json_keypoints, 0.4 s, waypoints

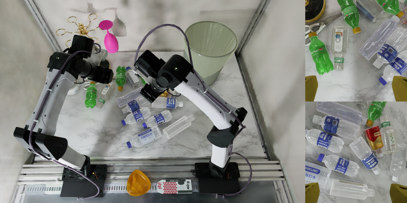R 264 -22 319, 44 14 -89, 71 -66 24, 71. L 347 209 303, 48 -15 -86, -32 -95 -2, 72. Camera -164 -10 951, 50 0 -87, -1 -100 -1
{"right": {"points": [212.1, -38.8, 425.8, 232.0, 8.6, 308.1, 296.6, -51.9, 330.0]}, "left": {"points": [288.7, 226.3, 406.2, 332.1, 165.0, 301.9, 361.6, 252.2, 303.5]}}

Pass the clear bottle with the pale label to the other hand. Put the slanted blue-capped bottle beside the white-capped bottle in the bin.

{"right": {"points": [218.6, 44.4, 341.8, 220.5, 51.0, 213.7, 303.6, 32.5, 246.3]}, "left": {"points": [325.4, 234.8, 319.2, 369.0, 174.7, 214.4, 399.1, 260.8, 217.3]}}
